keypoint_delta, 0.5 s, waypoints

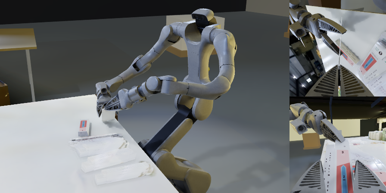R -201 721 1700, 23 10 -97, -97 6 -22, 93. L -198 662 1633, -77 51 38, 22 77 -60, 1. Base. Camera 816, 0 34 94, 100 0 0

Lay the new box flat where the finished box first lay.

R501503502487505498515503505 L500501501499496502501503497 B500500500
